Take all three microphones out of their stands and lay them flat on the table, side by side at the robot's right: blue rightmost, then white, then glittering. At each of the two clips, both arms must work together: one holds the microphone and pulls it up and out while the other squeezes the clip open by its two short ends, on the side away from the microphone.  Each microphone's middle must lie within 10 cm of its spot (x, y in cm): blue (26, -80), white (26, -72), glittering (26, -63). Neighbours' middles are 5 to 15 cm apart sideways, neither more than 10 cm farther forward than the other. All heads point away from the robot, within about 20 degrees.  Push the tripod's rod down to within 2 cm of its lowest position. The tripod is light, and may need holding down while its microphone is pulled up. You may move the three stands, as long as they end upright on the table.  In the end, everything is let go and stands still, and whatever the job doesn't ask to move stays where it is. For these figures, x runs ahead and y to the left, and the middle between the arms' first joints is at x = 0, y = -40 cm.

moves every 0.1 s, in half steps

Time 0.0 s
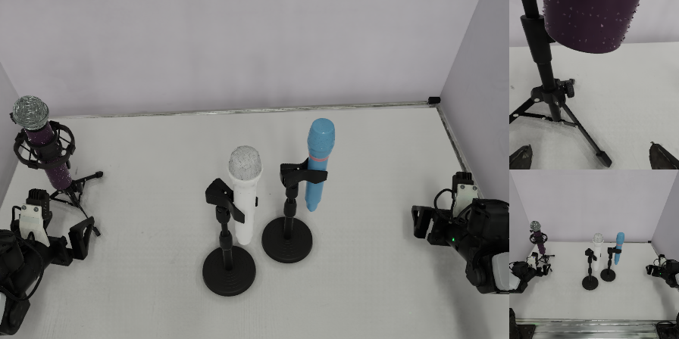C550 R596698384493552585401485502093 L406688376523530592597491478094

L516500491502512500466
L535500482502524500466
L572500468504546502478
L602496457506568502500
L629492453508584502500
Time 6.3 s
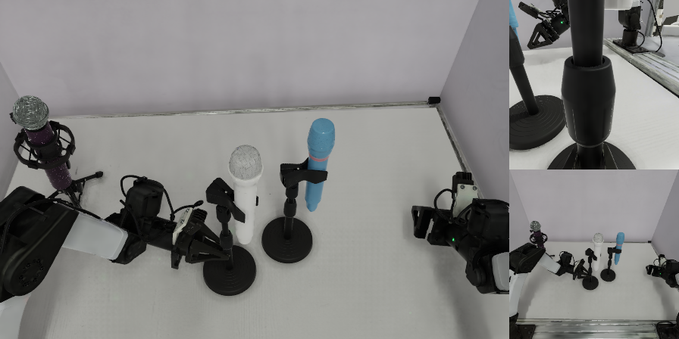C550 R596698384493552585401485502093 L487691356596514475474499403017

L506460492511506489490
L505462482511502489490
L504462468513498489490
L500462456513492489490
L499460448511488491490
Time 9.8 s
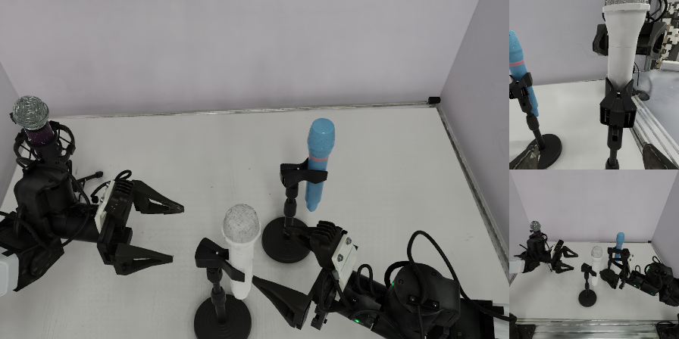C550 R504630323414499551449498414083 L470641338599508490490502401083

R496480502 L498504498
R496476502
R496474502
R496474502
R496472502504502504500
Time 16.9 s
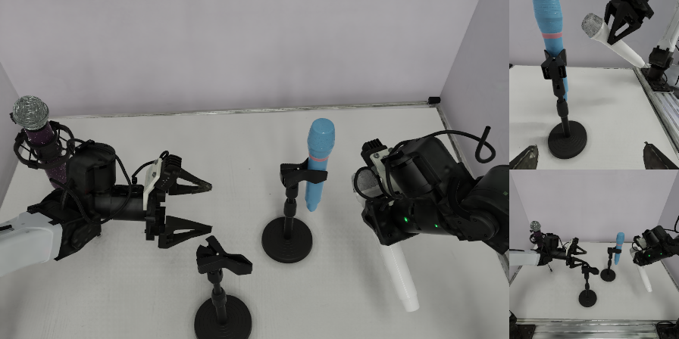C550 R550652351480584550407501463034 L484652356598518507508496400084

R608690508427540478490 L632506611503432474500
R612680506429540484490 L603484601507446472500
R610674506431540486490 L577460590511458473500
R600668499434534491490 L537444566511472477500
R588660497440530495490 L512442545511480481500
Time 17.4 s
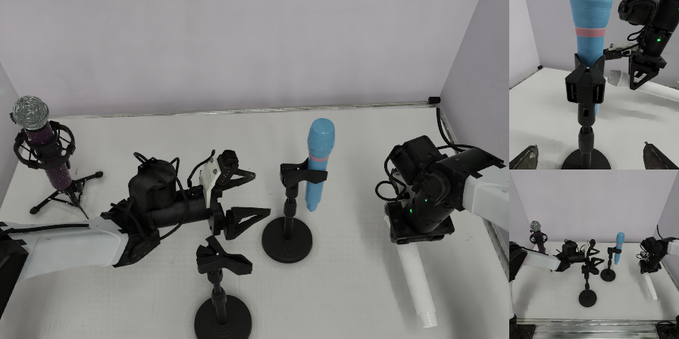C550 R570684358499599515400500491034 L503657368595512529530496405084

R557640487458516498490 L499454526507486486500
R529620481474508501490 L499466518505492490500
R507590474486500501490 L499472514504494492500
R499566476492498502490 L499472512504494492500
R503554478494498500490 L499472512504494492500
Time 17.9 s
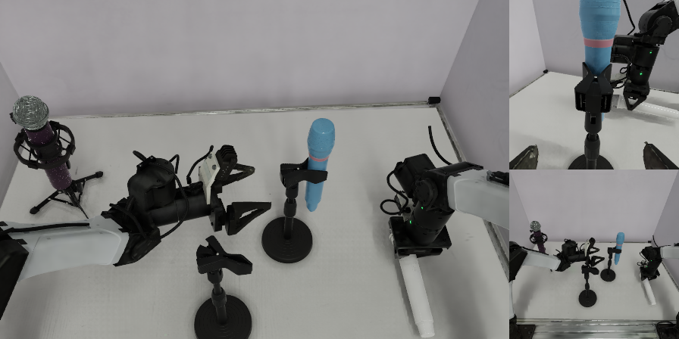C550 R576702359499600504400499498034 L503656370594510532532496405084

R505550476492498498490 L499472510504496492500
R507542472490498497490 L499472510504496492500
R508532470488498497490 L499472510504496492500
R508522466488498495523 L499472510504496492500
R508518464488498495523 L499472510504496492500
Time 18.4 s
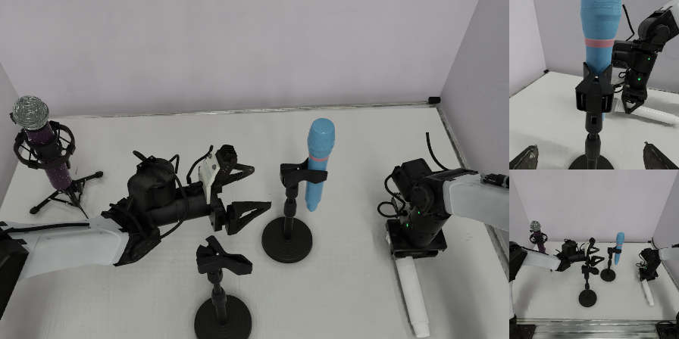C550 R575705361498600506400498497044 L503656370594510532533496406084

R508518462486498495522 L499472510504496492500
R510520460486500495500 L499472510504496492500
R510520460486500495500 L499472510504496492500
R510520460486500495500 L499474510504496492500
R510520460486500495500 L500478508504496494500
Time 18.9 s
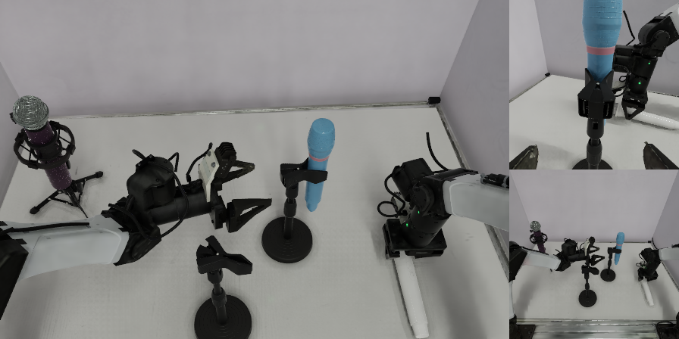C550 R575705361498600506400498497056 L503653370594507533533497406084

R510496458484500495500 L500486506
R510468464486500495500 L500492504
R499426472498496496527 L500494502
R489386481512492499527 L500494502
R468360490538484502519 L500494500
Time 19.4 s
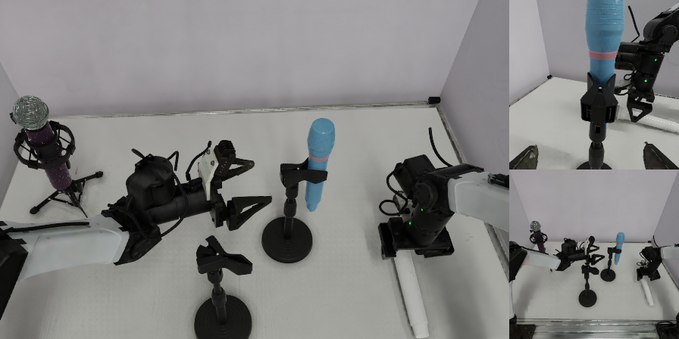C550 R574698359497600508400498495082 L503653371594507534534497406084

R454354494556478503500 L500494500
R446368493566476503500 L500494500
R448388495570476504500 L500494500
R450406503572478506500 L500494500
R449408513576480510500 L500494500
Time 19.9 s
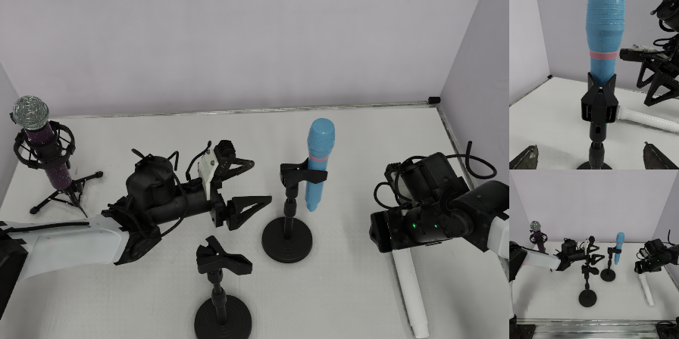C550 R562673358485587547403497476083 L503653371594507534534497406084

R443400523579480516500 L500494500
R438394529583478520500 L500494500
R434386535585478526500 L500496500
R430382536585478528500
R424376536586478535500
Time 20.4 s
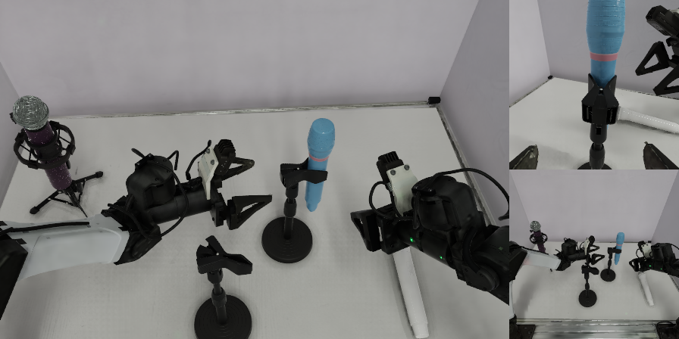C550 R550657360465555575409498459083 L503652371594506534534497406084

R420368536586476539500
R422368534584478542500
R424364532580478544500
R430386528564480537500
R441408523550484531500
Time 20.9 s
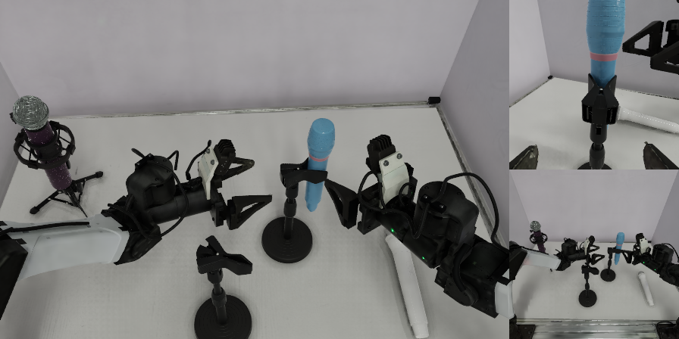C550 R537641368449514585414499448083 L503652371594506534534497406084

R463432510535488522500
R478448501525492515500
R488460493517494511500
R494474492512496507500
R494484494508496504500
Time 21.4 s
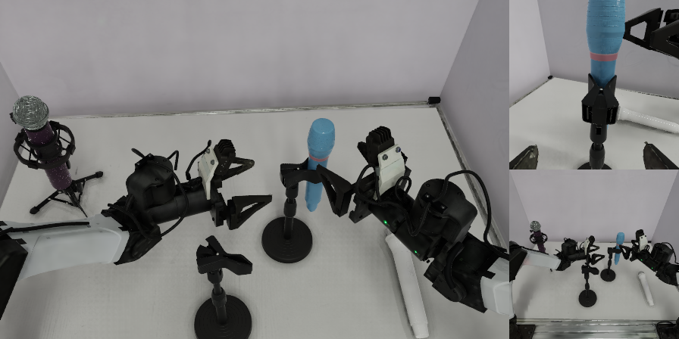C550 R534634369445502584416499445083 L503652371594506534534497406084

R494490494506496502500
R496492494
R496492494
R496492494
R496492496
R496492496
R498492496
R498492496
R498492496
R498492496
R498492496
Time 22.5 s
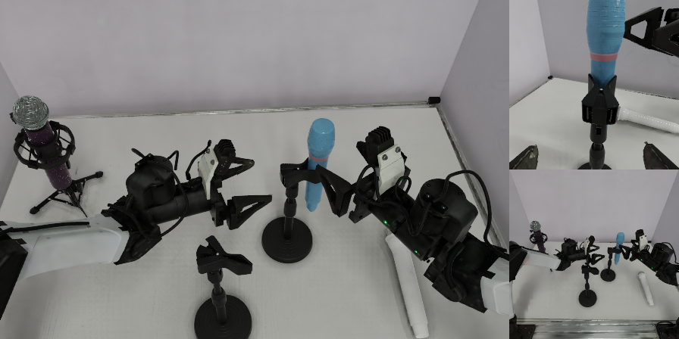C550 R533634369445501583417500445083 L503652371594506534534497406084

R498494496
R498496496
R498500496
R498504496
R498504496
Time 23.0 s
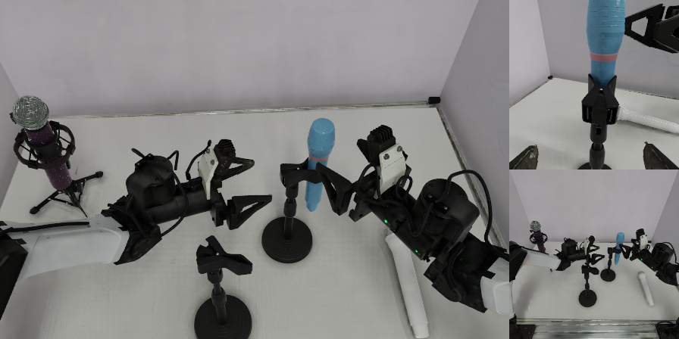C550 R533632369444499583417500444083 L503652371594506534534497406084

R498506496
R498506496
R498506496
R498506496
R487506509498500498500
R479506521496500498500
R468506536 L514500501502504498500
R464494546496502498500 L530500504502506496500
R466478546 L544500506504508496500
R470472542 L556512509502508496500
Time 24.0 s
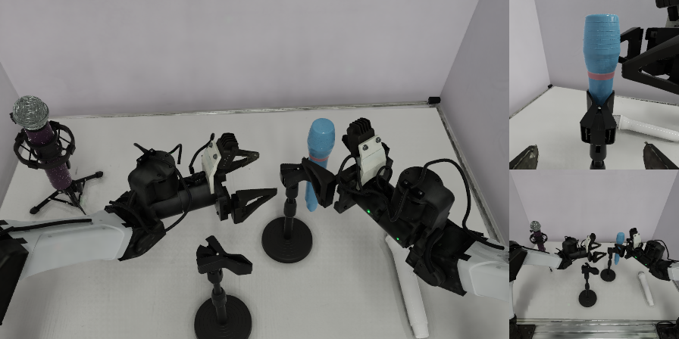C550 R528636375444503583417500444083 L506647372594501533533500406084

R478478529502502502460 L556534511498508502500
R487484519502502502460 L553546513496506504500
R495484512502502502460 L547542514496506504500
R498480508502500504460 L543538514496504504500
R496480508502500504460 L532540510494504506460
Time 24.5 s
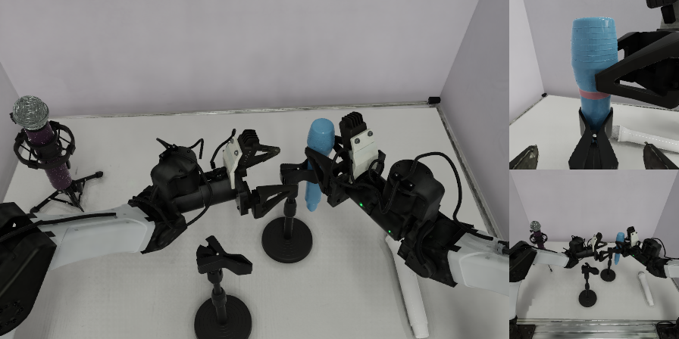C550 R526636378445504583417500445044 L514647374596498530530502404077

R498480508502500504460 L522542507492502506460
R498480508502502504460 L514546505492502508460
R498480508 L512548507492500508460
R498480508 L510548507492500508460
R494480506 L510548505492502508472
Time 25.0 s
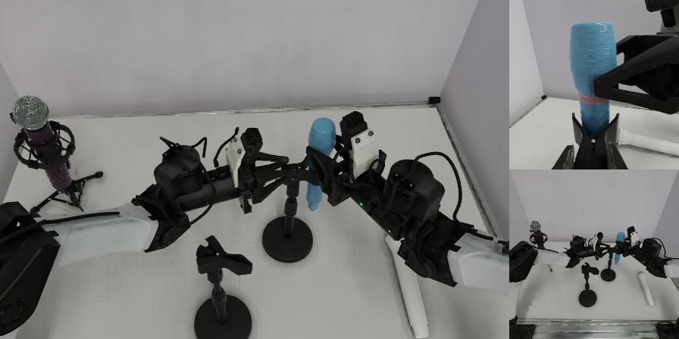C550 R527636378446504584416501446044 L515646374595497530530502405028

R494480506 L512548505492502508473
R494480504 L512548505492502508473
R494480502 L512550503492502508490
R496480500504498504490 L512548501491504510490
R496480500504498504490 L512548501491504510490
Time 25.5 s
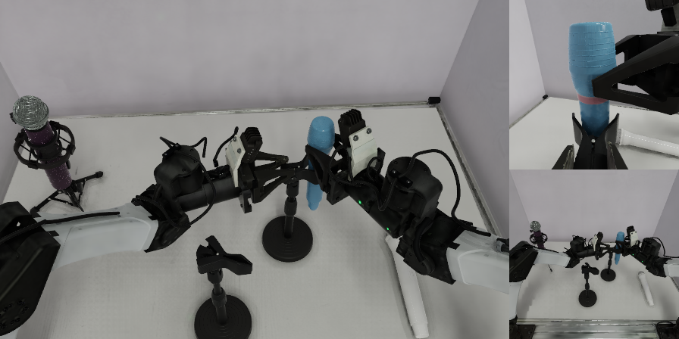C550 R526636379446505584416501446044 L515646374595497530531502405028

R496480500504498504490 L512548501492504508490
R496480500504498504490 L512550501491504510490
R496480500504498504490 L512548501491504510490
R496480498506498504490 L512548501492504508490
R496480498506498504490 L512550501491504510490
R496480498506498506490 L512548501491504510490
R496480498506498506490 L512548501491504510490
R496480498506498506490 L512548501492504508490
R496480498506498506490 L512548501492504508490
R496480498506498506490 L512548501491504510490
R496480498506498506490 L512548501492504508490
R496480498506498506490 L512548501492504508490
R496480498506498506490 L512548501491504510490
R496480498506498504490 L512550501491504510490
R496482498506498504490 L512550501491504510490
R496482498506498504490 L512548501492504508490
R496482498506498504490 L512548501492504508490
R498482498506498504490 L512548501491504510490
R498456498506498504490 L506548500491504510490
R498430498506498506490 L500548498492504508490
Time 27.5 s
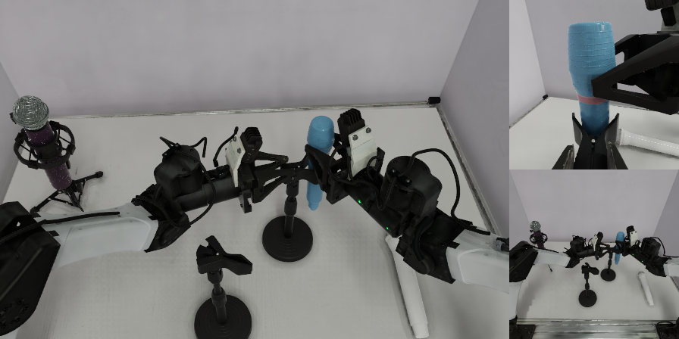C550 R526636379446506584416501446044 L515646374595497531531502405028

R498382498506498506490 L500548498492504508490
R500336496510498509490 L500548498491504510490
R504296492513498513490 L502550496491504510490
R513320485506498504490 L502550496491506510490
R515374487494500496490 L502548494491506510490
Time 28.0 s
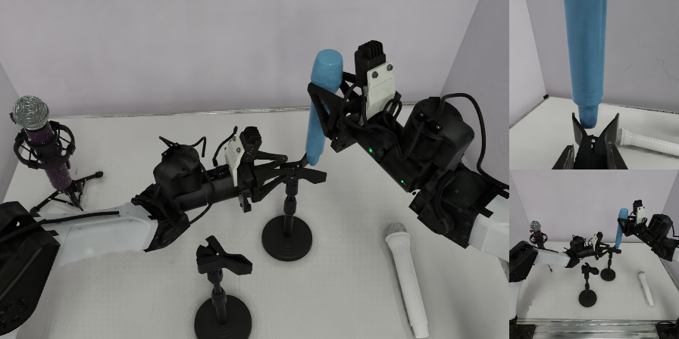C550 R525599379445489583417499444044 L515646375595497531531502405028

R510418493485500489490 L502548496492504508490
R518480499473504481490 L502548496492504508540
R522524503465508474490 L502548496492504508540
R550594505448514461490 L502548496492504508540
R576640502432520452490 L502550498491504510529
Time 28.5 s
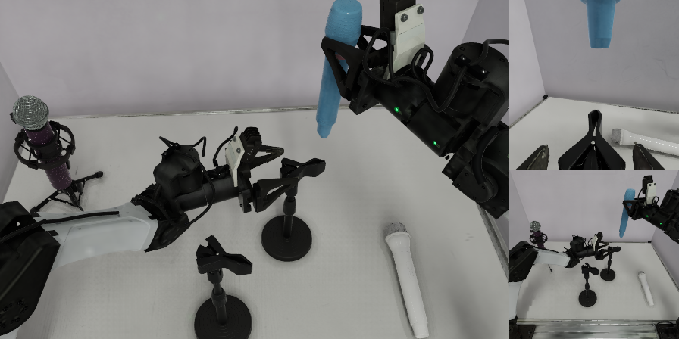C550 R528584377444495583417500444044 L515646374595497530530502405073

R610678496417526446490 L480550491491504510525
R641688483411532445490 L459548486492504508515
R658688466407534447490 L417546480492500508460
R661692454404534451490 L385520478496498504460
R659700448402532453490 L357482487502492496468
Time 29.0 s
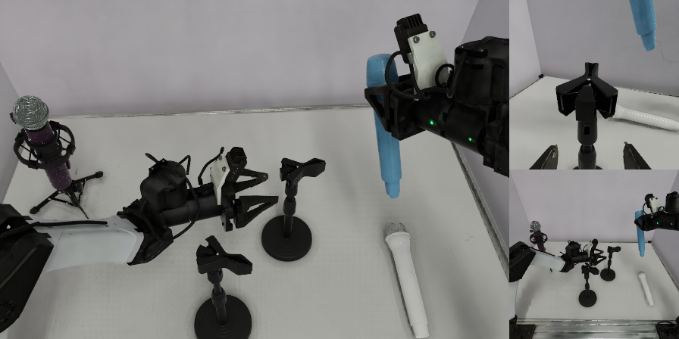C550 R549608378463543582409501458044 L504657371595506530531496405052

R655706442400530457490 L350460490509490490493
R647712440400528463490 L353470484509488490500
R639714439400528467490 L357492477504488492500
R623718438403526473490 L359510471500486494500
R611728436405526477490 L362512467500482494500
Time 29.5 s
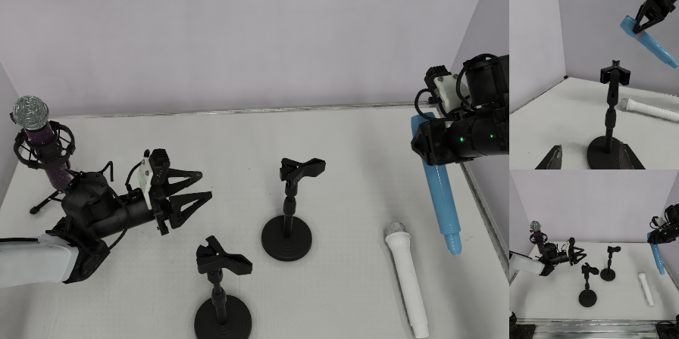C550 R573638376485580558403499476044 L475653369591500542542498409047

R606730429405526481490 L362510463502478494500
R604720427409526483490 L364510461502476494500
R604708423413524485490 L364512461502474494500
R600700419417520488490 L364516461500472494500
R582694418426514490490 L364522463500468496500
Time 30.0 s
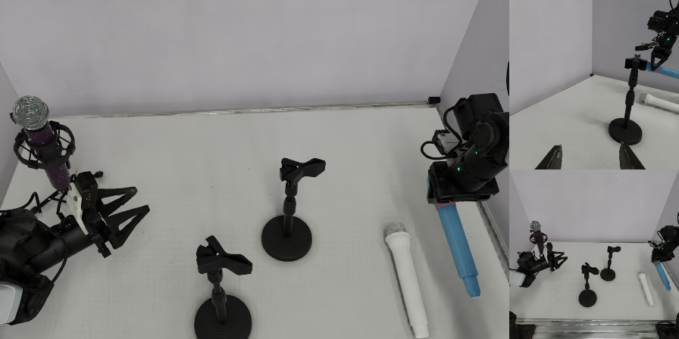C550 R590675373497598519400498494044 L448655363581497559559497419047

R566686423440510493490 L364524463500466496500
R542656432458504494490 L363520471500466496500
R525628441470500494490 L363520479498464494500
R517590449478498495490 L366512497498466494500
R515570451480498495490 L369510509498468494500
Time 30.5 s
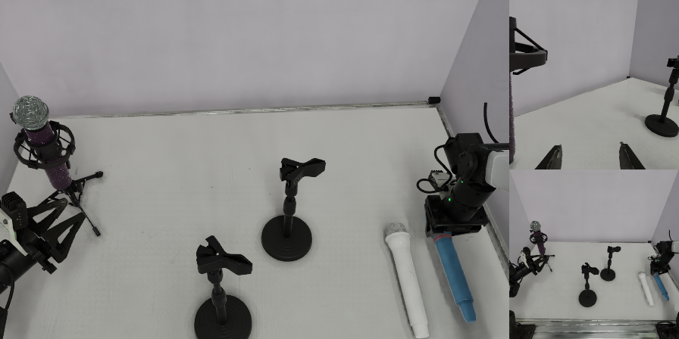C550 R595699370498600507400498497044 L419655360561493579579497438047

R515558447480498495490 L378498532498474494500
R515556439476498497490 L385496550498478492500
R516546433474498497490 L398484575498486492500
R516538431472500497490 L405468591502490494500
R516528429472500495524 L417462602502494494500
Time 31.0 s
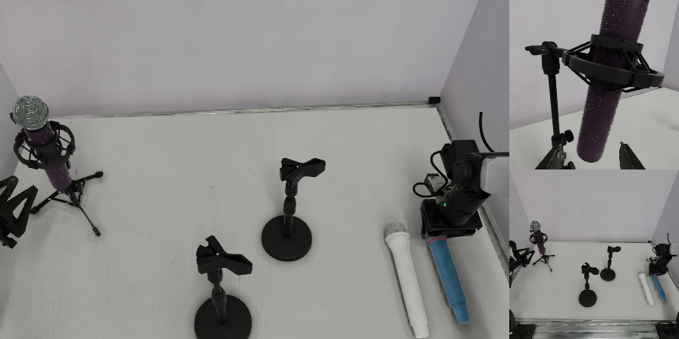C550 R595704372498600510400498497044 L397651373549488587587497451047

R516526429472500495524 L428464604502498494500
R516504425470500494523 L451480592498502494500
R516484425470500494500 L468496576492504494500
R516446423470500494500 L482514547488502493500
R516410427472500495500 L489522525488502493500
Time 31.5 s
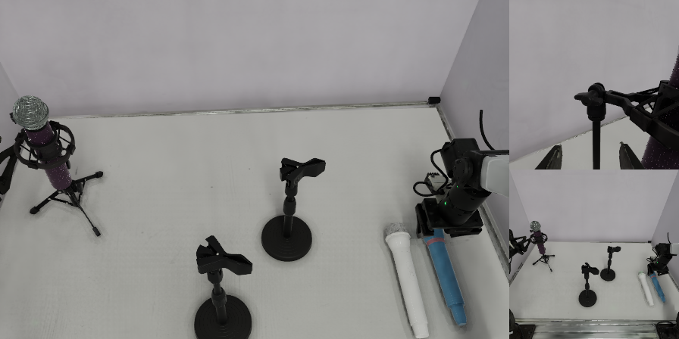C550 R595701372498600508400498497067 L390642387549483585587500450047

R516398431474500495500 L493530514486500493500
R516406427474500495500 L493532512486500493500
R516448419470500494500 L493530512488500495500
R517482411466500494500 L491528512488500495500
R516498415466500494500 L491528510488500495500
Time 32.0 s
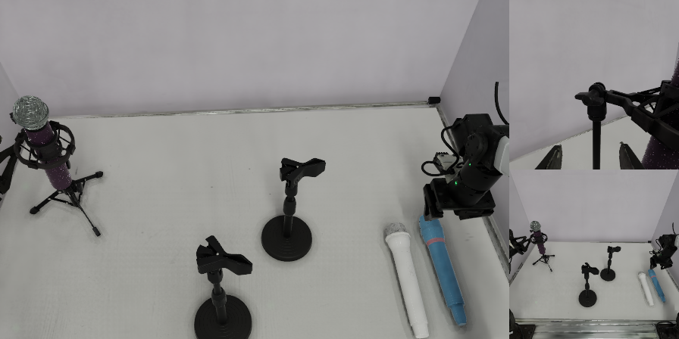C550 R595688373498599510400498497067 L390643387550483585586499450047

R516498423470500494500 L493528512488500495500
R516498429472500495500 L493528512488500495500
R516498431474500495500 L493528512488500495500
R516498433474500495500 L491528512488500495500
R515498435474500495500 L493528510490500495500
R515498435474500495500 L493526510490500495500
R515498435474500495500 L493526512490500495500
R515498435476500495500 L491526510490500495500
R515498435476500495500 L493526510490500495500
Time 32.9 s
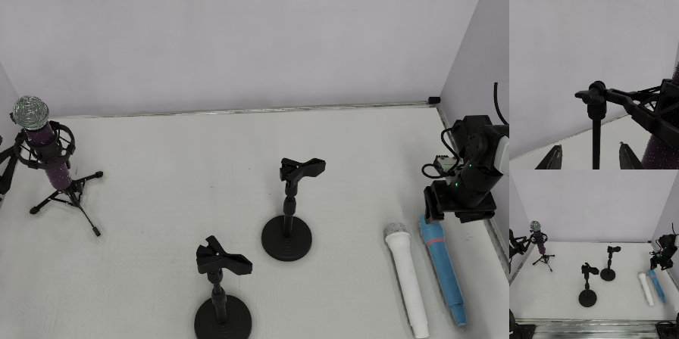C550 R595688371498600507400498497067 L390643387550484585586499449047

R515498439476500495500 L493526510490500495500
R515498441478500497500 L493526510490500495500
R513498441478500497500 L493526510490500495500
R513498443478500497500 L493526510490500495500
R513498443478500497500 L493524510490500495500
R513498443478500495500 L493526510490500495500
R513498443480500495500 L493526510490500495500
R513498445480500497500 L493526510490500495500
R513498445480500497500 L493526510490500495500
R513498445480500497500 L493526510490500495500
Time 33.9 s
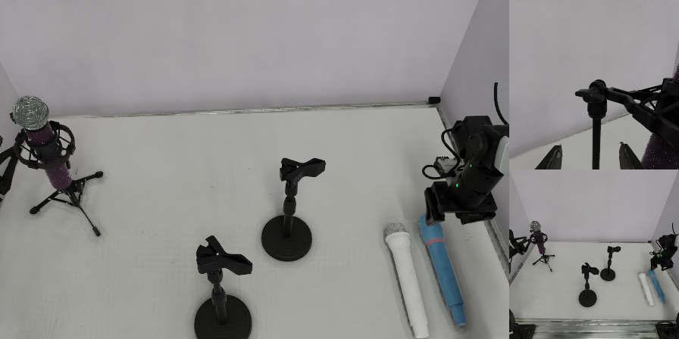C550 R595688371498600506400498497067 L390644387550484585586498449047

R513498445480500495500 L493522510490500497500
R513498443480500495500 L496514508494500498500
R513498443480500497500 L498504504
R513498443478500497500
R513498443478500497500
R513498445480500495500
R495484450490496495510 L505496512502504502500
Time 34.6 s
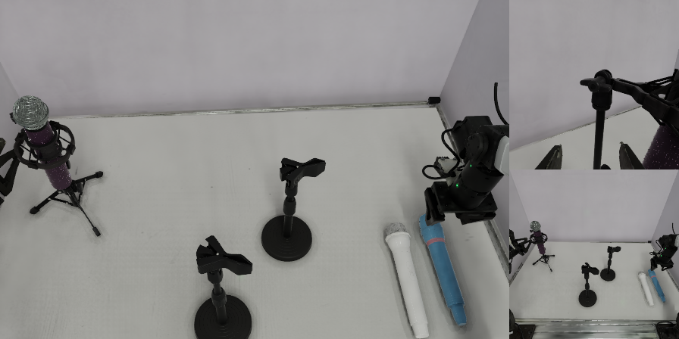C550 R595688371498600506400498497068 L389646388549486586586495449047

R476470457500490496510 L515492523504510502500
R442442465518482499507 L522488533506512502500
R413426471534476500500 L530490536506512502500
R395418475546472504500 L538490534506512502500
R395416481552472507500 L536486534508512502500
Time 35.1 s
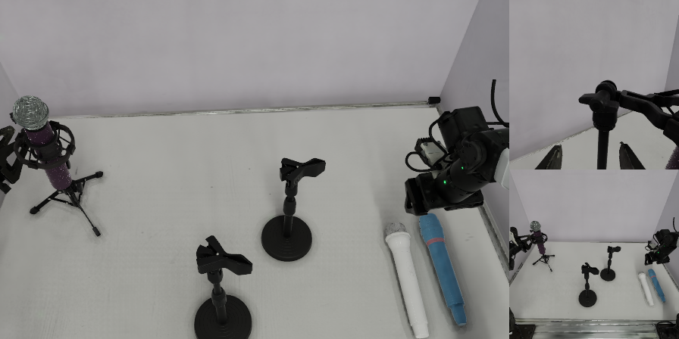C550 R580673372492595531402498480076 L393645395555485582583497444047

R401420485556476509500 L531488530506510502500
R404424491558478511500 L525490527506508502500
R402428495557478515500 L519494517504504502500
R402426503559480519500 L515494511
R397424513561482523500 L510496507502502500460
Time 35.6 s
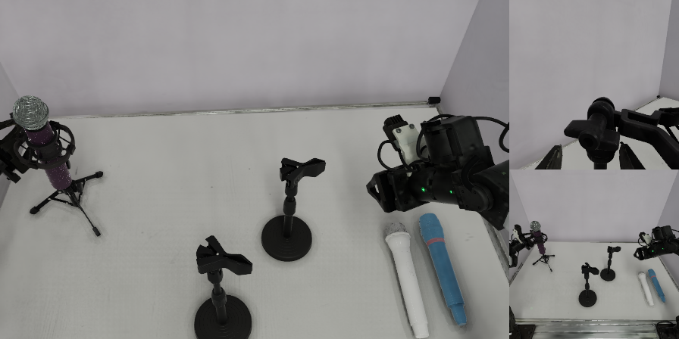C550 R556653372470571563409498459076 L397643399559483579580499440040

R393424518563482527500 L506498506500500500460
R384424528562484531500 L504498506500500500468
R378420536564484535500 L498500506500496500479
R374418543564486537500 L498478502510496503479
R367426551562486539500 L498456500518494505479
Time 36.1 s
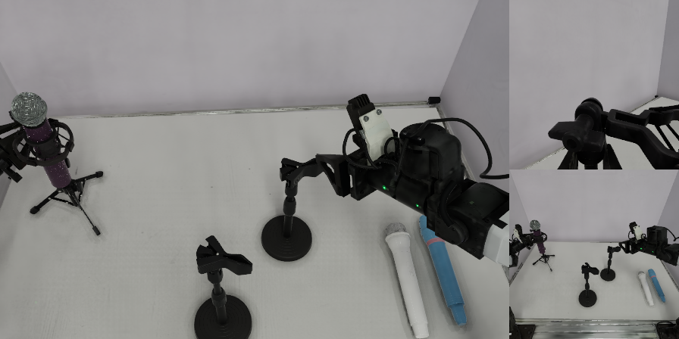C550 R531635377446532578417498444076 L398643399560483578580500440022

R371440559554490537500 L516438501522494505490
R377446562550490537500 L536418504526494505490
R405448557541496528500 L570410510526494503490
R431440550535500524500 L595402513526492501490
R467446526525502517500 L608396512526490499490
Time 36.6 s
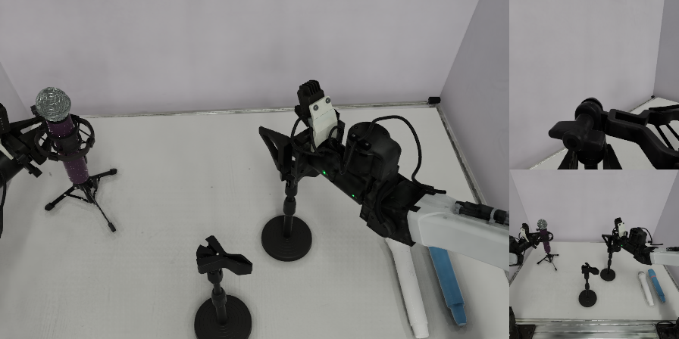C550 R509629388437502578422498437076 L409643402562484577578500437022

R489464511516504509500 L608392510528488499490
R500492504506504502500 L598388511530484498490
R500510502 L591388515532482496490
R500516502498504496500 L587384515532482496490
R500520504496504494500 L587384515534482494490
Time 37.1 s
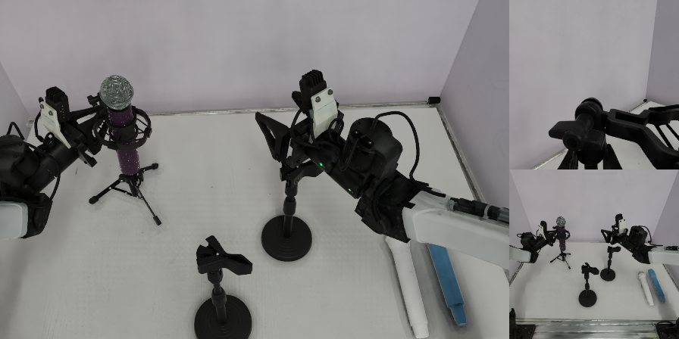C550 R508623388437493577423497437076 L434640405563484576577499436022

R500522504496504494500 L587390517532482492490
R500524504496504492500 L587400519530482492490
R500524504496504492500 L589414523527484489490
R500524504494504492500 L589424523525484489490
R500524504494504494500 L589424523525484489490
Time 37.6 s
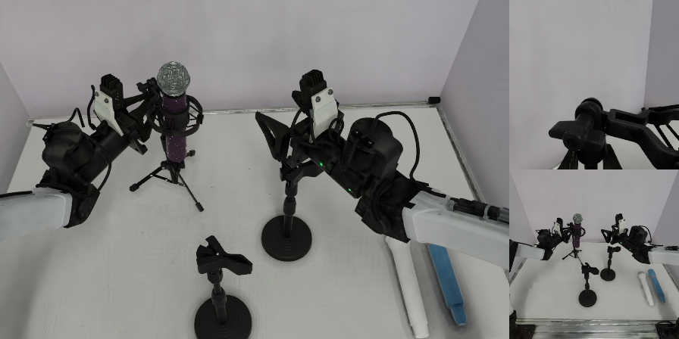C550 R508623388437493577423498437076 L457637410562482577578500438022

R500524504494504494500 L587420521525484487490
R500526504494504494500 L587412519527484487490
R500526504494504494500 L587408517529484485490
R500524504494504494500 L583408514529486483490
R500526504494504494500 L579412514527486483490
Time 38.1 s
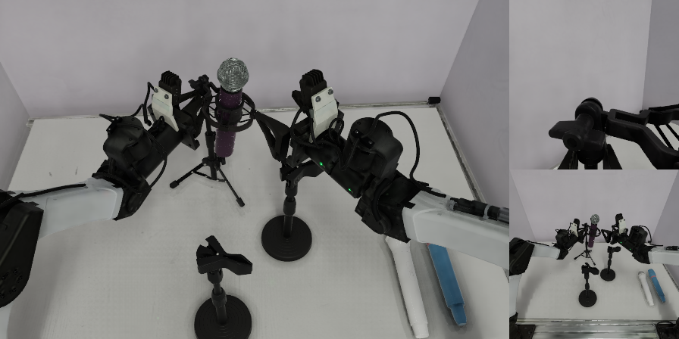C550 R508623388437493577423498437076 L479640415560483578580501439022

R500526504494504494500 L561432513523488487490
R500526504494504494500 L543448512517488489490
R500526504494504494500 L527484513508490496490
R500526504494504494500 L521518517500490500490
R500526504494504492500 L511516515500492500490
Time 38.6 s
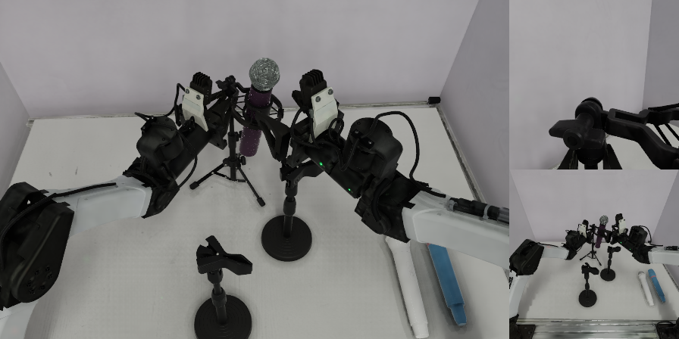C550 R508623388437493578422498437076 L489642417558483580581501441022

R500524504494504494500 L505516510500492502490
R500522502494502494500 L502516506498494502490
R500520502494502494500 L500516506
R500520502494502494500 L490516505
R500520500494502494500 L482516503
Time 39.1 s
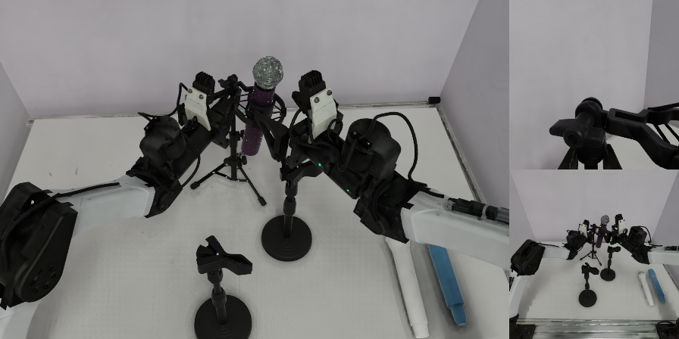C550 R508623388438494578422498438076 L490642418558483580581501442022

R500520500496500494500 L484518503
R500518500496500494500 L486518501
R500518502496500494500 L490518499
R500518502496500494500 L490518499
R500518502494500494500 L490518499
R500518502494500494500 L490518499
R500518500494500496500 L490518499
R500518502496500496500 L490516499
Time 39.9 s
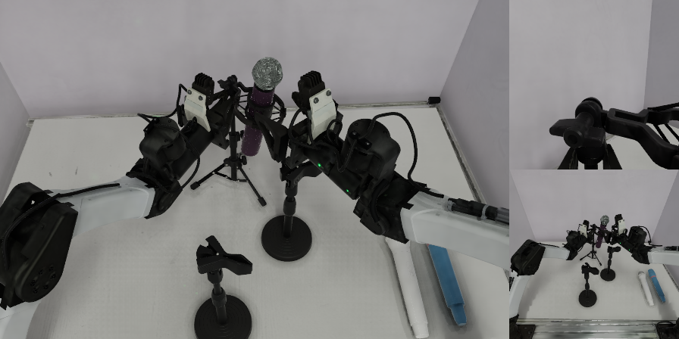C550 R508624388438494578422498438076 L490642417557482580581501442022

R500516502496500496500 L492516502
R500516502496500496500 L492514504496496502490
R500516500496500496500 L494514504496496504490
R500516500496500496500 L494514504496496504490
R500516500496500496500 L494514506494496504490
